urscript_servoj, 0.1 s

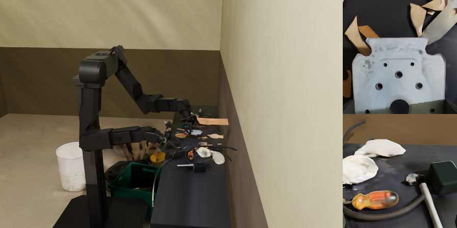R joints 4 6 -1 -104 -5 0 32, 441 -241 90, 93 -2 -38, -1 -100 3, 99. L joints 32 -6 -38 80 21 19 -82, 506 40 60, 33 -13 -94, -31 -95 3, 76. Camera 539 -1710 803, -8 94 -34, 100 9 0
servoj([0.0746, 0.1009, -0.0254, -1.8183, -0.0796, 0.0073, 0.5582]) # right
rq_move(3) # right
servoj([0.5630, -0.1025, -0.6620, 1.3905, 0.3744, 0.3356, -1.4278]) # left
rq_move(62) # left

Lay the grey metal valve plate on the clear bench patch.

servoj([0.5968, -0.1427, -0.6647, 1.3395, 0.3994, 0.3438, -1.4020]) # left
rq_move(105) # left
